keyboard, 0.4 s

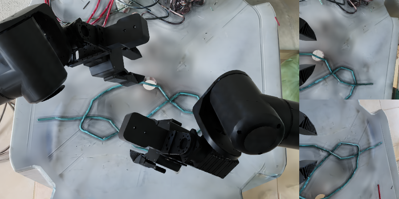R -16 756 90, -48 86 17, 33 -1 94, 46. L -25 752 260, 51 86 8, 14 1 -99, 45. Camera 867, 1 97 24, 100 -1 0

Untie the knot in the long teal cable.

R> d2 f41 s4 x8 L> a1 f41 s2 e2 x7
